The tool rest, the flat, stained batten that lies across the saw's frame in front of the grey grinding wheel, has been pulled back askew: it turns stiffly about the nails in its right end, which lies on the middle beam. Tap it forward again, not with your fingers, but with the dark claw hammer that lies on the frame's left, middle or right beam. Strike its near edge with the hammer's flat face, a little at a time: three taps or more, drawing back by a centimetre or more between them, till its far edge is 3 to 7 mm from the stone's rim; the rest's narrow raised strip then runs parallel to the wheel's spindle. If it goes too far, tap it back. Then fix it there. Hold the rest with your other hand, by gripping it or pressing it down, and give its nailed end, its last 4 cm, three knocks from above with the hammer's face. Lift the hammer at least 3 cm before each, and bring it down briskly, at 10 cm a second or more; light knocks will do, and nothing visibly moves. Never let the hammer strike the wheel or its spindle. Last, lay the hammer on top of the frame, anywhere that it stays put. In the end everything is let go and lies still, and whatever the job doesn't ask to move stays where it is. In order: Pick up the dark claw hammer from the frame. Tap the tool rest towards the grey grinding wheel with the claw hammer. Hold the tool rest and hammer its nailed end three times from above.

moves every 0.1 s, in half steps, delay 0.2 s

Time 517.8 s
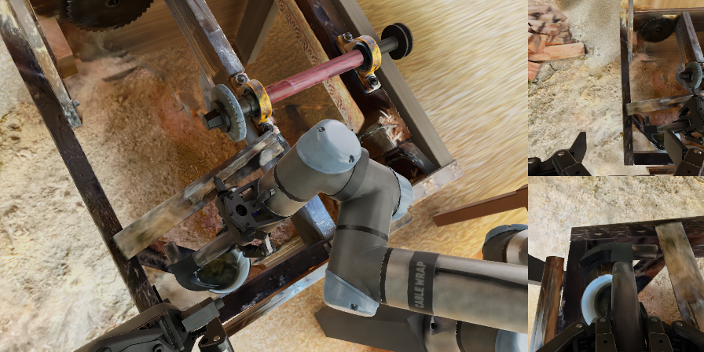C568 R531697273471591469449513585031 L495611243474587541586501551087

R494550497
R498532498
R500518500
R500510500
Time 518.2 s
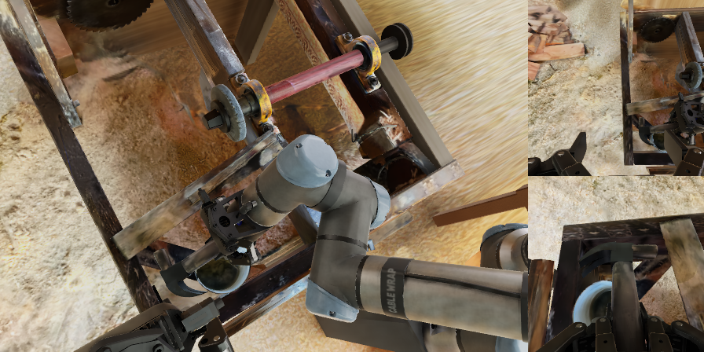C568 R529704271472591469449513585031 L495611243474587541586501551087

R502506500
R502504500
R502504500
hold
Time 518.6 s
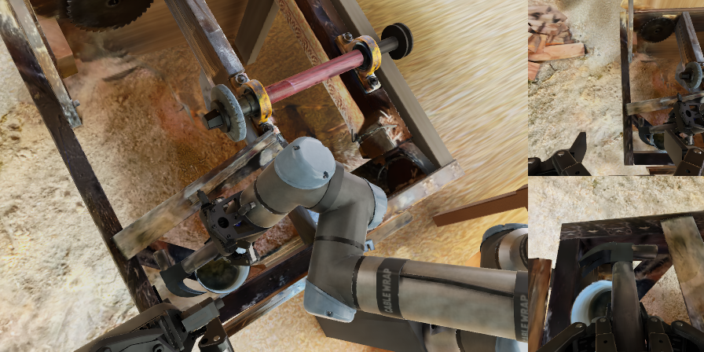C568 R529705271472591469449513585031 L495611243474587541586501551087

hold
hold
hold
hold
